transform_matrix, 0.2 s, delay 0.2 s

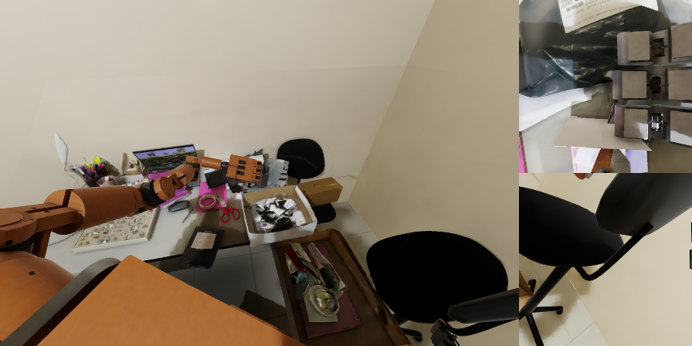R 358 -439 71, 79 -1 -61, 31 87 39, 114, tips -129 -30 147, -226 -162 111, -204 -195 108, -176 -221 95. L 702 365 62, 24 45 -86, 92 -40 4, 18, tips -135 67 121, -114 87 118, -91 113 118, -68 138 107. Base. Head 22 38. Camera 78 20 710, 73 30 -62, 38 -93 -1
right matrix: -0.530 0.310 0.790 0.358 0.498 0.867 -0.006 -0.439 -0.687 0.390 -0.613 0.071; gripper: 0.114; thumb: -0.129 -0.030 0.147; index: -0.226 -0.162 0.111; middle: -0.204 -0.195 0.108; ring: -0.176 -0.221 0.095
left matrix: 0.322 0.916 0.238 0.702 0.798 -0.398 0.453 0.365 0.510 0.044 -0.859 0.062; gripper: 0.018; thumb: -0.135 0.067 0.121; index: -0.114 0.087 0.118; middle: -0.091 0.113 0.118; ring: -0.068 0.138 0.107
base: 0.000 0.000 0.000
head: 0.384 0.662

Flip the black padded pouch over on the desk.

right matrix: -0.528 0.309 0.791 0.358 0.499 0.867 -0.006 -0.439 -0.687 0.392 -0.612 0.071
left matrix: 0.313 0.920 0.236 0.698 0.802 -0.389 0.454 0.372 0.509 0.047 -0.859 0.067; gripper: 0.037; thumb: -0.134 0.064 0.125; index: -0.132 0.105 0.125; middle: -0.108 0.131 0.125; ring: -0.084 0.156 0.113
base: 0.000 0.000 -0.001
head: 0.383 0.661
